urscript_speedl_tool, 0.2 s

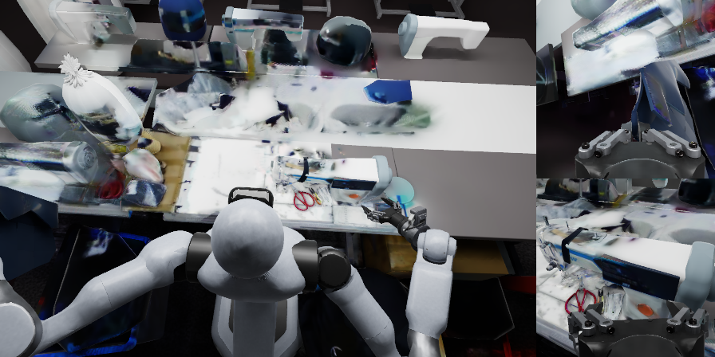R 411 970 439, -31 58 75, 93 2 37, 90. L -869 733 318, -55 80 24, 78 59 -18, 9. Camera 1214, 1 87 49, 100 -1 0

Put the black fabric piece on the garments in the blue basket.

speedl(in_tool([0.000, 0.000, 0.000, 0.00, 0.00, 0.00]), a=5) # right
rq_move(0) # right
speedl(in_tool([-0.386, -0.028, 0.217, 0.05, -0.54, -0.36]), a=5) # left
rq_move(255) # left
